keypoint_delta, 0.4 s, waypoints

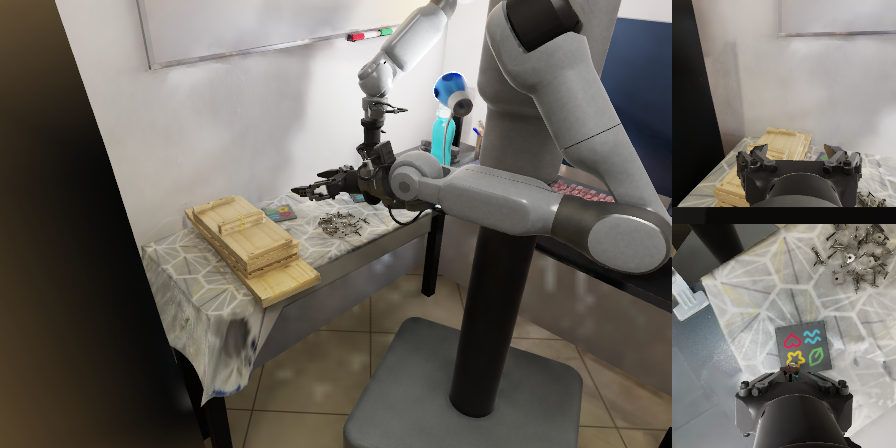R 109 651 1357, 1 99 -11, -99 -1 -14, 1. L -64 471 977, -76 29 58, 60 -3 80, 89. Camera 682, 0 51 86, 100 0 0

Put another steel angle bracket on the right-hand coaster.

R502505500511500502490501498
